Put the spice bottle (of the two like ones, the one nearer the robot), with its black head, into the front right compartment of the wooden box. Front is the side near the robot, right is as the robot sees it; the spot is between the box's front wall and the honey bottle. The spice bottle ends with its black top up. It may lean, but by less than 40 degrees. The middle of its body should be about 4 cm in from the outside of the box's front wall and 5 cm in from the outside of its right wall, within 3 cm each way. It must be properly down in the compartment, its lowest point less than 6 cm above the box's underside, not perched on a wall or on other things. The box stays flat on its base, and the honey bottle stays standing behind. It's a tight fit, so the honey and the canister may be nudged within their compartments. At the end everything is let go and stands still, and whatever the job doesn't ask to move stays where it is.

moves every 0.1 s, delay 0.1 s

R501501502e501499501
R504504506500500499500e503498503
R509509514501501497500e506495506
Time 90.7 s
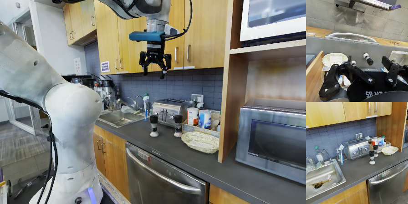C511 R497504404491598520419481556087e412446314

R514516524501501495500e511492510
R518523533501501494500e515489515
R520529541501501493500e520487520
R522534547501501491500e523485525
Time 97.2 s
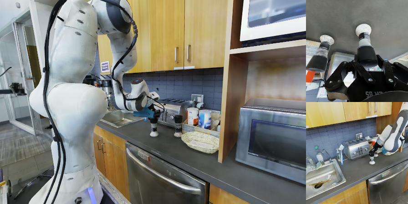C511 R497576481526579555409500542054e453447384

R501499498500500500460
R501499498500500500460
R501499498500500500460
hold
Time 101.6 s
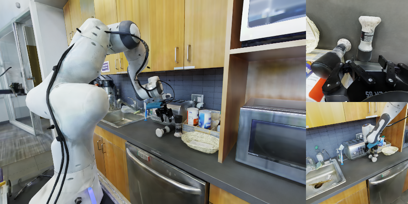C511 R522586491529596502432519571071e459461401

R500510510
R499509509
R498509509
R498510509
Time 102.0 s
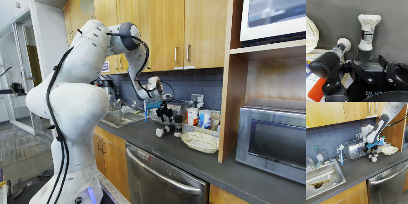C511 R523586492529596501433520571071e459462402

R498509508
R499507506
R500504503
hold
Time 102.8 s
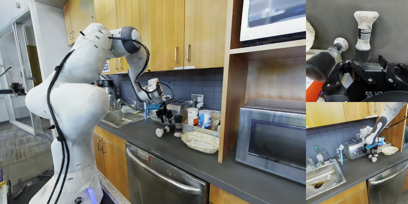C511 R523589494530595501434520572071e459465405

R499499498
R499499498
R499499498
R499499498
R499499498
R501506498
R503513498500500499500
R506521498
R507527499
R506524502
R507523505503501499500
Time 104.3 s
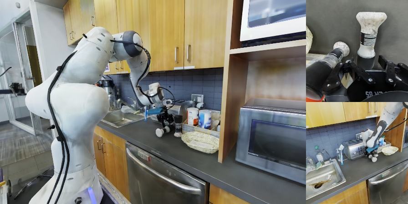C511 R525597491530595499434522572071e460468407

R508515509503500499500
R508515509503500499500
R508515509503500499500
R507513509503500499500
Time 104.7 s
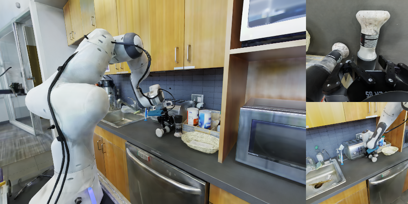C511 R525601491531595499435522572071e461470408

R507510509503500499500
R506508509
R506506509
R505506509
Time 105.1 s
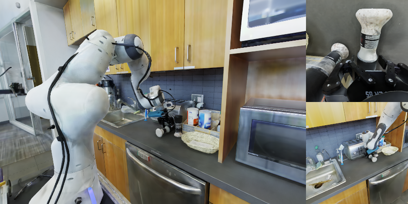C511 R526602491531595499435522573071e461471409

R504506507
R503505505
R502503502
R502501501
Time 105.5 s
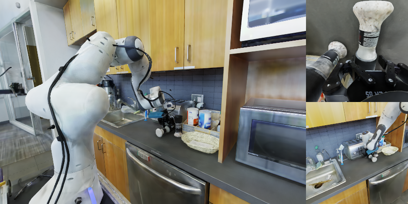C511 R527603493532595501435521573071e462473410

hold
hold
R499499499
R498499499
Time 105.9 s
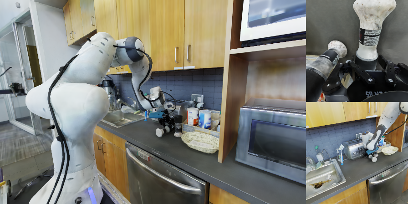C511 R528603494532595501435521573071e462473410

R498499499
R498499499
R498499499
R498499499
R498499499
R498499499500500501460
R498499499500500501460
R498499499500500501460
R497500500500500501460
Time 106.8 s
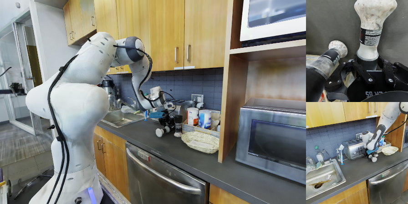C511 R528603493532595501435521573054e462473410

R495501501500499501460
R496501501500499500460
R496501500500499500460
R496501500
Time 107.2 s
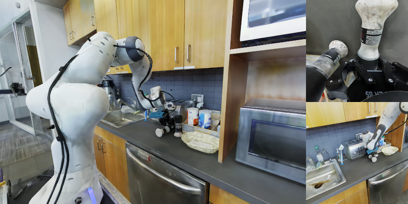C511 R528603493532595501435521573054e462472410

R497501500
R497501500
R497501500
R494491499
R491481498
R488469496500500501490
R490458493
R492448487499502504490
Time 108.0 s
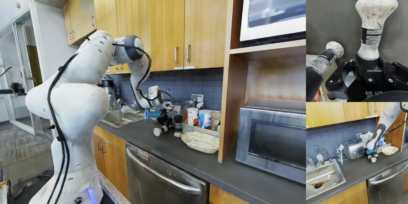C511 R523601495531595503433520572054e461470409

R491443480497503506490
R488441474496503511490
R486442470495503514490
R484445465495503517490
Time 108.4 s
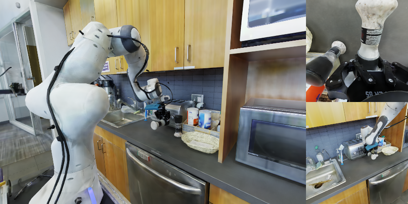C511 R518588493525597501433517572054e459462403

R483448462495503518490
R482452459495503519490
R481456458495503520490
R483462463496502518490
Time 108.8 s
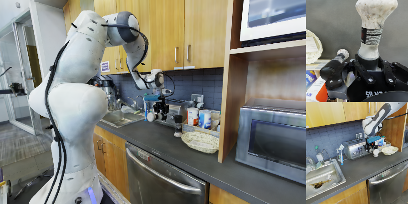C511 R511574483506600496432507573054e458454393

R486467468497502516490
R492477478498502511490
R497484485499502507490
R501489491500502504490
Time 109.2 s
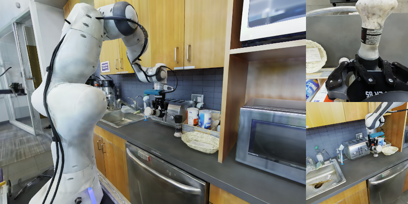C511 R507568477495600493432501574054e458450388

R502491493500502503490
R503491494
R504490494
R504490495
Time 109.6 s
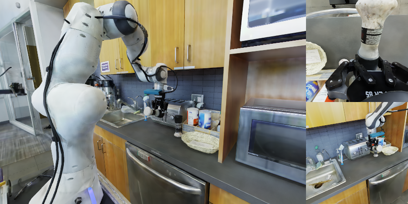C511 R506568476493600493433500574054e458450387

R503492497
R501495499
hold
R500501502
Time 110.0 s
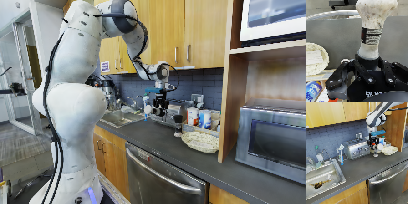C511 R507565475492599494434499575054e458449386

R500502502
R501502501
R501502501
R501502501
R501502501
R501502501
R501502501
R501502501
R501501501
R501501502
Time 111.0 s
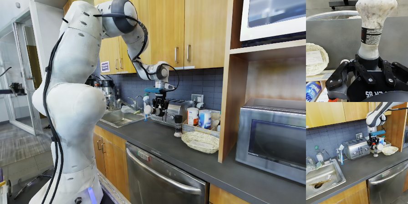C511 R507566475491599493433499575054e458449386

R502500502
R502500502
R502499502
R498506502502492499490
R493513502504485499490
R489520502506478498490
R486525500507475498490
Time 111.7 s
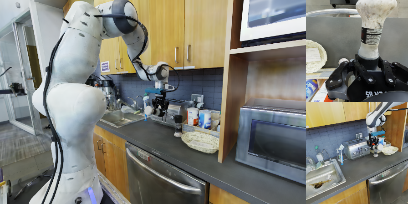C511 R507567476492600495428498569054e458449386

R484526497507474498490
R485525496507473497490
R486524495508473497490
R486523495508472497490
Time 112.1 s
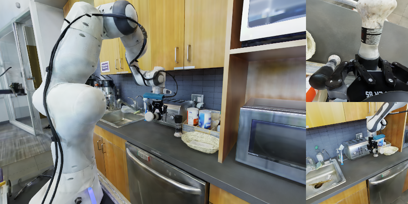C511 R502574477494600499413495548054e458450387

R486523494508472497490
R486523494508472497490
R486523494508473498490
R485523495508473498490
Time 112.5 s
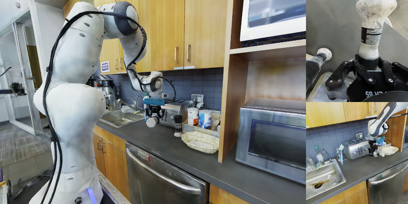C511 R498582477495600506402494519054e459450387

R485523495508473498490
R484523496509473498490
R484523496509473498490
R484523496509473498490
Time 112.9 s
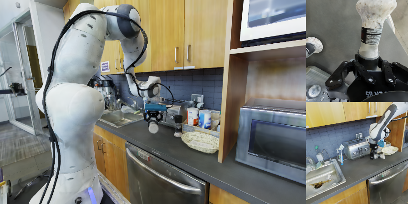C511 R495589478494599511400495495054e461451388

R484523496509473498490
R485524497509473498490
R489522497507480498490
R493520497505486499490
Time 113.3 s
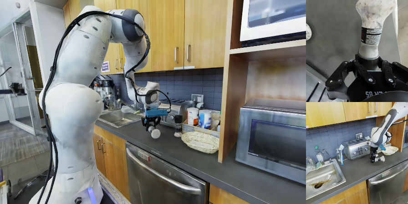C511 R491596478492598516405497469054e464454389

R495518497504491499490
R497515497503494499490
R497510498503496499490
R498505498502497499490
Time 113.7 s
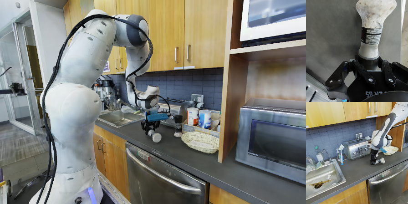C511 R490603477490598517408497461054e468457391

R498500499502498498490
R498499499502498498521
R498499499502498498521
R498499499502498498521
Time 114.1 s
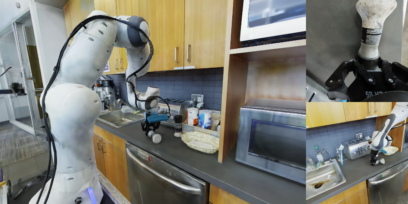C511 R490603477490598518408498460057e468457391

R498500497501498499514
R498501495501499499506
R498501495
R499500495
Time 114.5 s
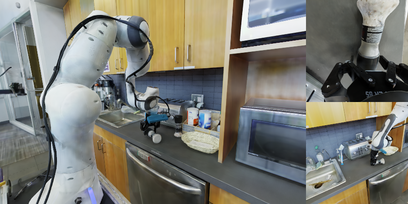C511 R489603478491598519409499459075e468457391

R500499497
R501498498
R501497499
R500497500
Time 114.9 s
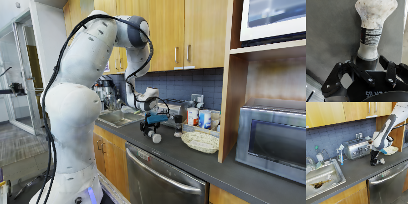C511 R489603477491598519409500459075e468457391

R500498500
R499497499492500497500
R500497498485500494500
R500495500479501491506
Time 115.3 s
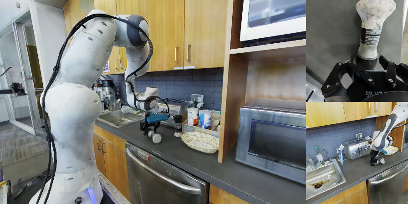C511 R489603475493599515409499458075e466457392

R501493505476502489506
R502493507475502487507
R505495507474503487500
R508499507474503486500
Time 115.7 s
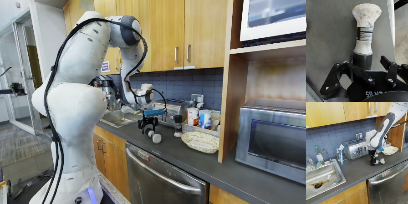C511 R487600474501600494410498457082e459457396

R509504508474503486500
R510508510474503486500
R509510511474502486500
R508511512474502485500
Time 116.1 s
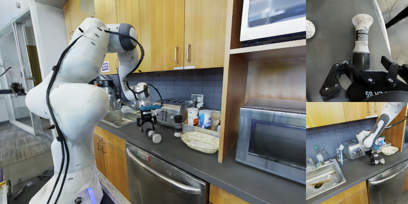C511 R488597473513593465410497457084e454463405

R507511513474502485500
R506511513474502484500
R506511514474502484500
R506511514475501485500
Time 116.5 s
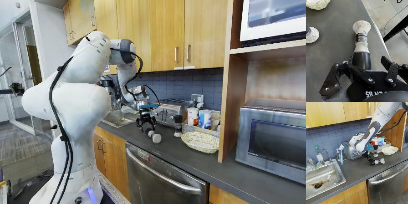C511 R488597472523579443409496458084e450476415

R505512515477501485500
R504512515484501488500
R502511515491500491500
R501507513495500494500
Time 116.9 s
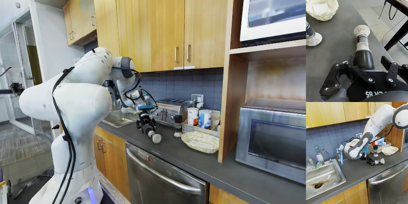C511 R489599473529565430409496459084e448490423

R501502511497500496500
R500500509498500496500
R500500508499500497500
R499502508
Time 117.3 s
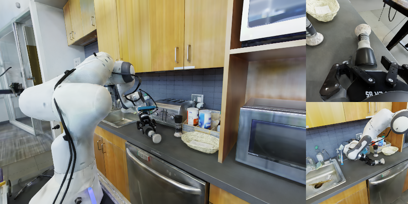C511 R490600474530562428408498460083e447495425

R498502508
R498500507
R499499505
R500498502
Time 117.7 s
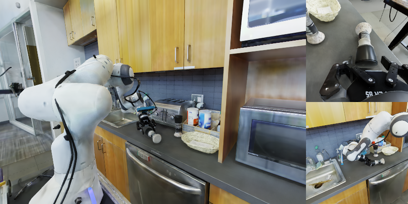C511 R490600475532561428409499459083e446498426

hold
hold
R499500498
R499500498
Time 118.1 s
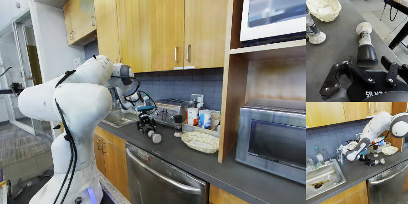C511 R490600476532561428409500459083e446499426

R499500498
R499500498
hold
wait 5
R499500499500500500460
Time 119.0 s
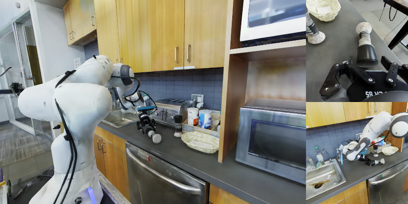C511 R490600476531562428409499460083e446499426

R499499499500500500460
R499499500500500500460
R499499500500500500460
R500499500500500500460
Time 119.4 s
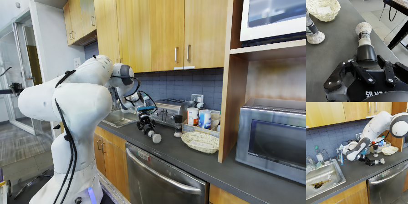C511 R490600476531562428409499460055e446498426

R500500500500500500460
R500500500500500500460
R500500500500500500460
hold
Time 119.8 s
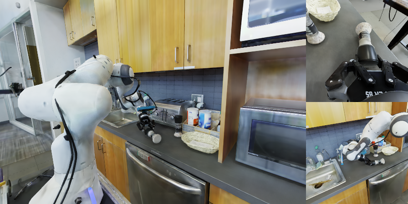C511 R490600476531562428409499460054e446497425

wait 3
R504494500506503502490
R508487499513505504490
R512481499519508506490
R514476497522510507490
R513474495524512507490
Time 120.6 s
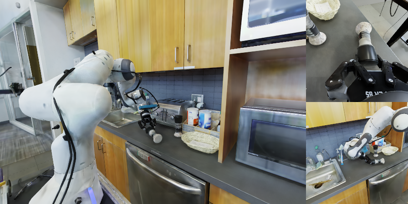C511 R493597477525572435407499464054e449488421

R511474493523512506490
R509474491523512506490
R507474491522511506490
R508474490522512505490
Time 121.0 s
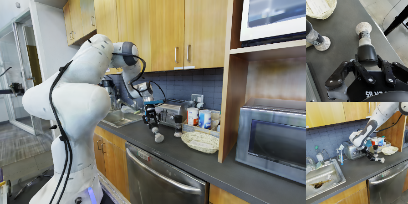C511 R498591477514586450404500473054e454473413

R509473490522512505490
R513472487521514503490
R516471486521515502490
R520471483519517500490
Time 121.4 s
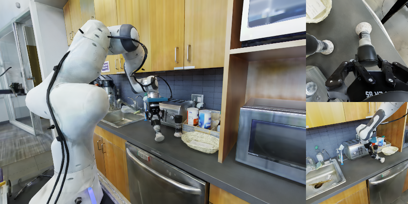C511 R502584475505595469401500484054e457461401

R523471482519518499490
R524471481518519498490
R526471482518520497490
R527471482517521497490
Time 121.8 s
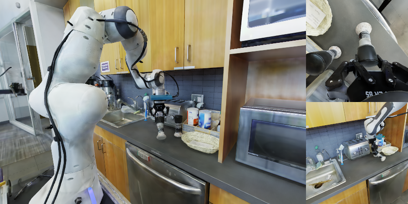C511 R509576470501599489400502503054e457451389

R528470482517521497490
R528470483518520497490
R529470483518520497490
R531471482518520496490
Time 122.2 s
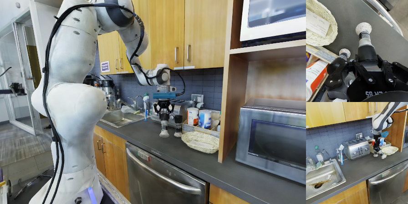C511 R517569465503600506403502523054e456445379

R532471481517520496490
R535472479517520495490
R536472478516521494490
R539474476515521492490
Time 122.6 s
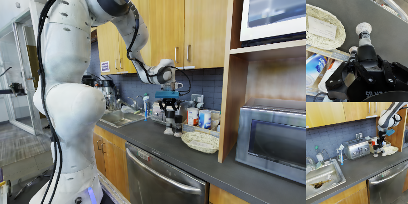C511 R527562459510597520409501541054e453441370

R540475475514521491490
R529481483511515494490
R530482482510514493490
R534481482511516492490
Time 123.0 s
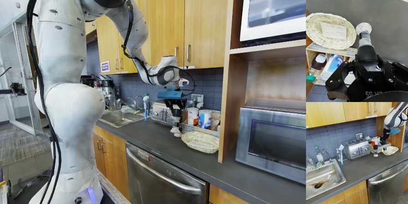C511 R535558453521594528417502555054e452439365

R530484486509513493490
R534483482509514492490
R539481480509515491490
R533483484508512492490
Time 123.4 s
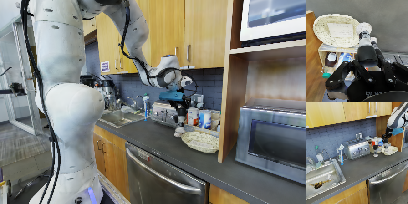C511 R543555448532589533425502567054e451439362

R538483483508512492490
R542482484509513492490
R540482487508512492490
R545484489508511491490
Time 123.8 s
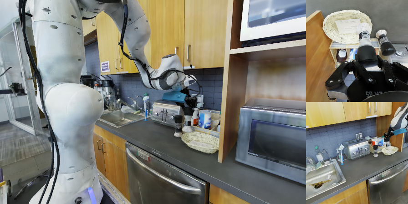C511 R552551442542584535434502575054e452439361

R550486492509510491490
R555488495509510491490
R560491500508508491490
R564491506507506490490
